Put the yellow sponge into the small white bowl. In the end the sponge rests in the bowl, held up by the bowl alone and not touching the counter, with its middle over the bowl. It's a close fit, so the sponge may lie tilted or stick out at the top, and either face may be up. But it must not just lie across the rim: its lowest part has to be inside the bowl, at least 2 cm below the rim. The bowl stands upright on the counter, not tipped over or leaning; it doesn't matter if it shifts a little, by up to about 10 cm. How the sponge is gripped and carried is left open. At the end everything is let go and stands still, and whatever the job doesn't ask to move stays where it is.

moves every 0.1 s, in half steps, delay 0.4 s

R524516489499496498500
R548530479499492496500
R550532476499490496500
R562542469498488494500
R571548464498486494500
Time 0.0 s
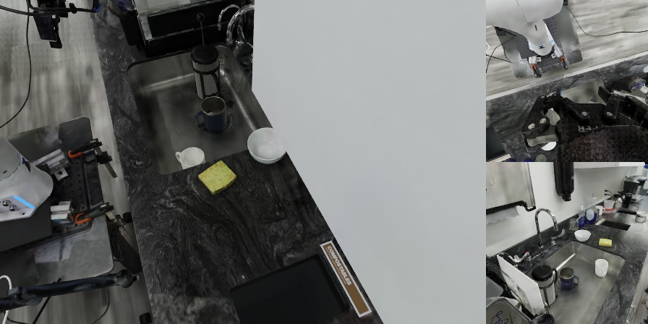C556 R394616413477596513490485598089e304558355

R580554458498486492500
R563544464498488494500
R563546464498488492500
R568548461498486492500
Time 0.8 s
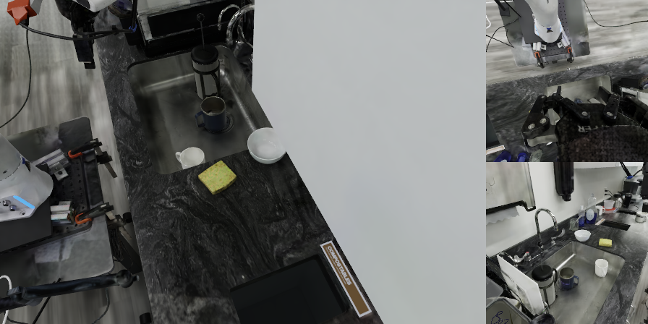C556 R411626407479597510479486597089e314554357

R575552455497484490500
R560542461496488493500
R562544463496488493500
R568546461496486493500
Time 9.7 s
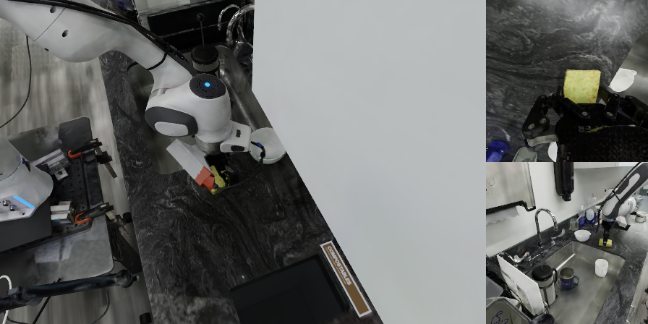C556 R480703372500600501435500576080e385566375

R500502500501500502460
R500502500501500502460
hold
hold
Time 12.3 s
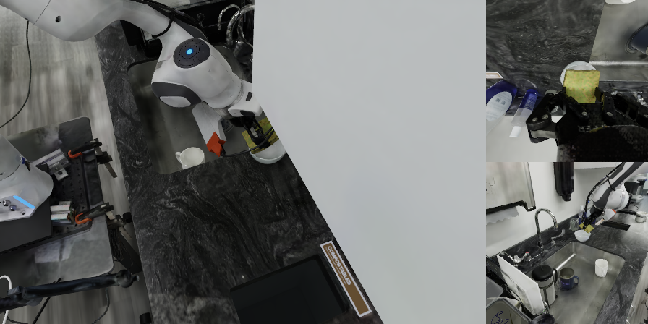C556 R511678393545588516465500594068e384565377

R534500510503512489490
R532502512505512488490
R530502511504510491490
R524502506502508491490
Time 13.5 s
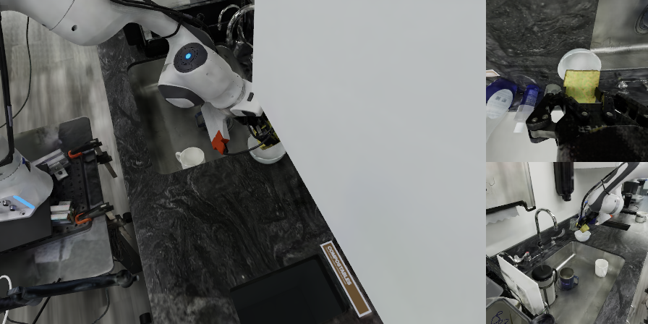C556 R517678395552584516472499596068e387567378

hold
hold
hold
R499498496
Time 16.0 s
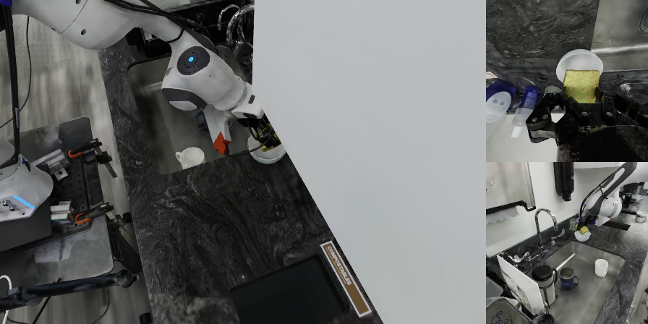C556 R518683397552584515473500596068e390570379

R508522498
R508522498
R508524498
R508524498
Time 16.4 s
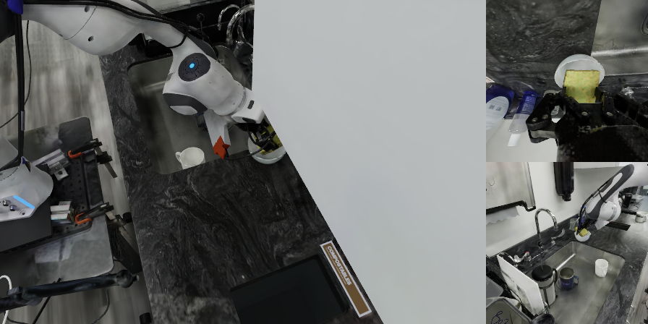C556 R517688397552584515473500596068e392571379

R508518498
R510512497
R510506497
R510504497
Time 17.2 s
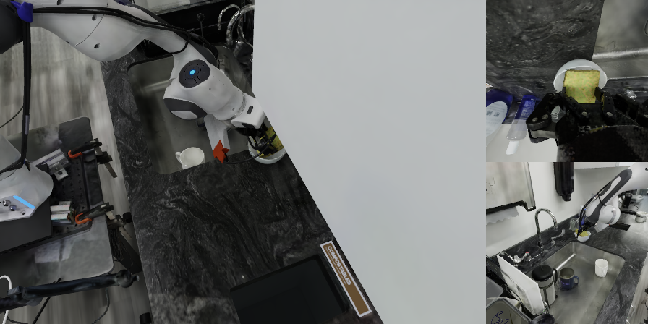C556 R517691397552584515474499597068e394573378

R504502501
hold
hold
hold
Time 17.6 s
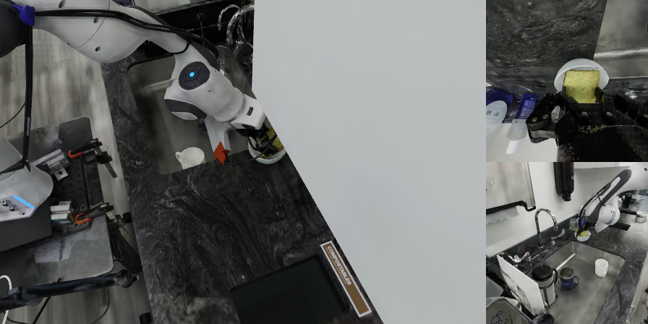C556 R518692396553583515473500596068e394574378

R498500501500500500521
R498500501500500500521
R498500501500500500521
R498500499500500500513
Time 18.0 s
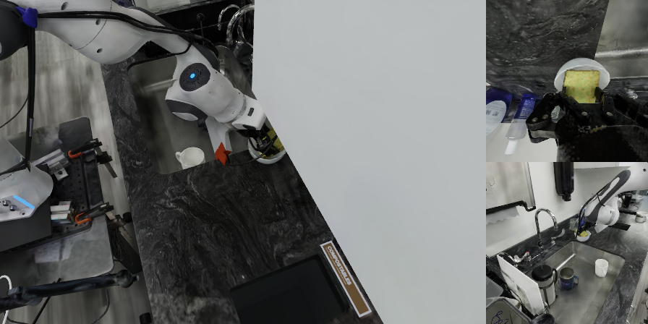C556 R518692396553583515473500596068e395574377

hold
hold
hold
hold
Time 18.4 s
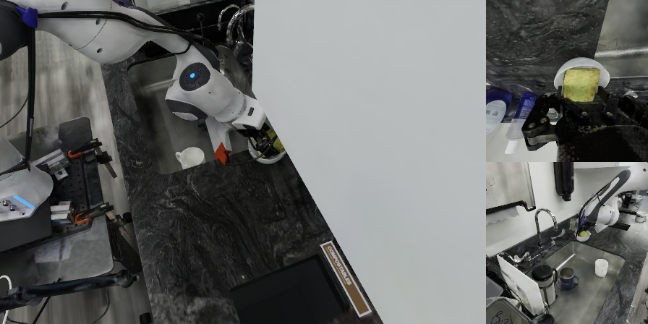C556 R518692397554583515473500596089e395574377

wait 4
R491488498
R484478496
R471450493
R460426490
R449400487
R443386486
R442392491
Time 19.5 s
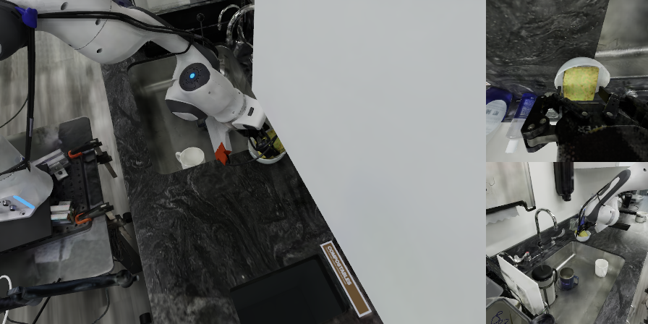C556 R518689396554583515473500596089e392572377

R443400495502502506500
R451434496502502508500
R460466498502502508500
R468490498500502508500
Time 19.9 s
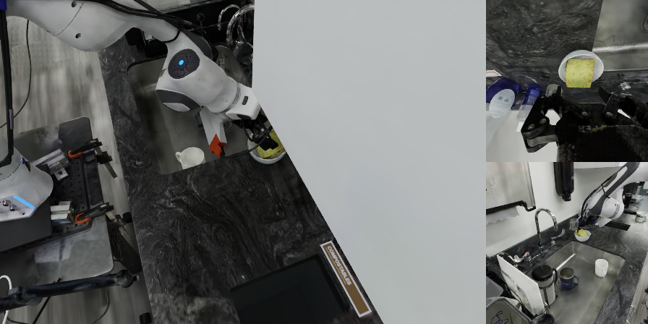C556 R515674394556581515472501596089e385566377

R477500498500502508500
R481502499500502508500
R484498500500502506500
R487494499
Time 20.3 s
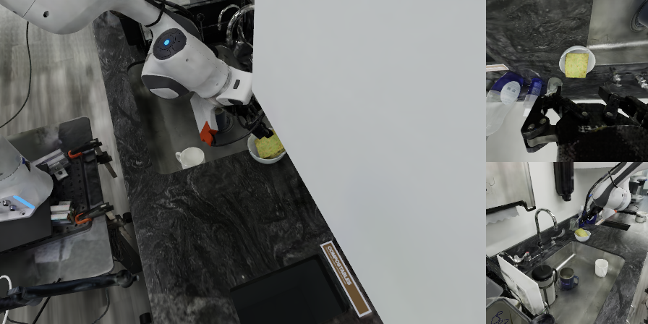C556 R512668394556581516472500596089e379561377

R490494501
R492494502
R496498501
hold
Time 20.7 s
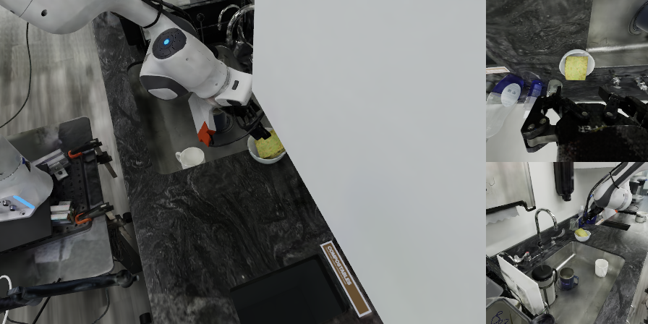C556 R510669394554583515473500596089e377561377

hold
hold
hold
R504500499
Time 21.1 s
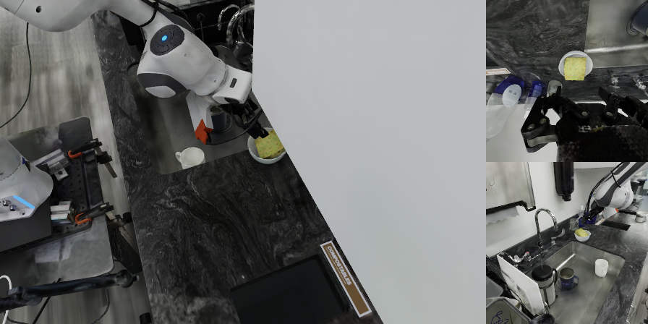C556 R509668394554583515473500596089e376560377

R504500499
R504500499
R504500499
R504500499
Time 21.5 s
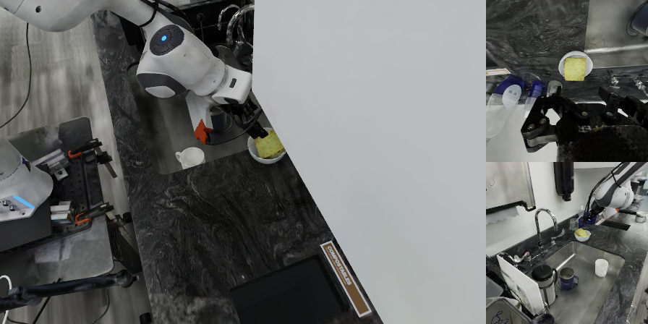C556 R509668394554583515473500596089e376560377

R504500499
R504500499
R504500499
R504500499
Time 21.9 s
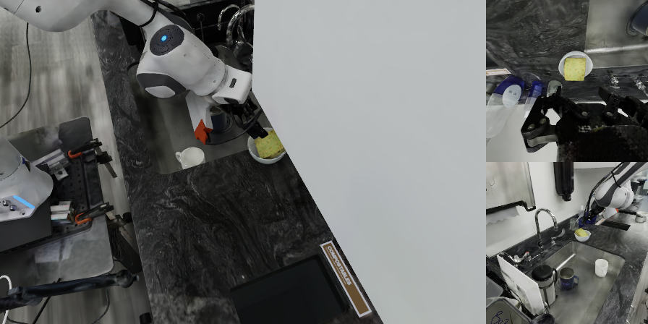C556 R509668394554583515473500596089e376560377

R504500499
hold
hold
hold
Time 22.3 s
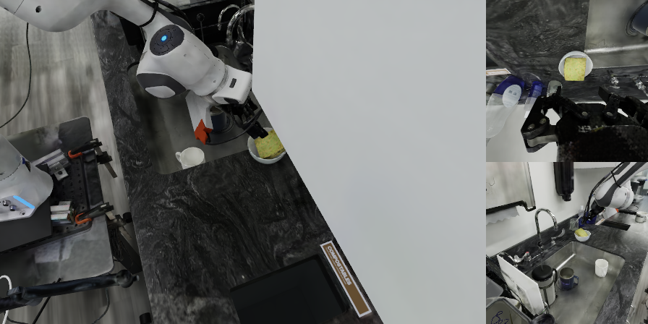C556 R509668394554583515473500596089e376560377

done
